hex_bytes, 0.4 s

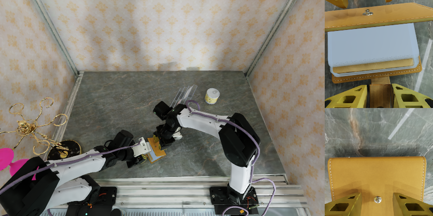R -7 778 314, -39 89 -23, 48 -2 -88, 29. L -76 815 274, 58 78 23, 37 0 -93, 20. Camera 829, 2 83 56, 100 -2 0

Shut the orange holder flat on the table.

8128068038017F47FDAD3800800800800800800E74
